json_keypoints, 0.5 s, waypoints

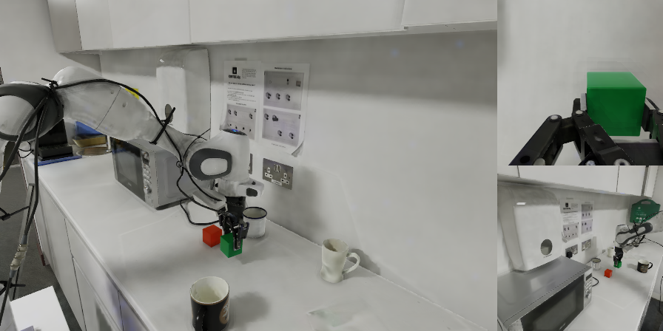R 581 -165 72, -3 0 -100, 11 99 0, 51. Camera 84 -779 578, 64 70 -31, 74 -67 2
{"arm": {"points": [583.9, -165.1, 191.9, 576.7, -200.2, 72.0, 584.7, -129.7, 71.9]}}

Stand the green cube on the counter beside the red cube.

{"arm": {"points": [605.7, -135.5, 151.9, 605.0, -151.0, 31.9, 604.1, -119.7, 32.0]}}
